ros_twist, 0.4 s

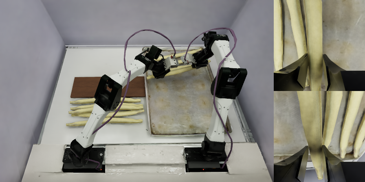R 510 -335 96, 14 27 -95, 94 25 21, 27. L 457 -124 81, 21 -72 -67, -98 -17 -13, 28. Camera -109 45 859, 50 -1 -87, -1 -100 1

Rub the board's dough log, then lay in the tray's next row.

right_twist: {linear: {x: -0.002, y: 0.000, z: -0.002}, angular: {x: 0.02, y: 0.00, z: 0.00}}
right_gripper: {position: 0.021}
left_twist: {linear: {x: -0.002, y: -0.001, z: -0.004}, angular: {x: 0.01, y: 0.01, z: 0.02}}
left_gripper: {position: 0.021}
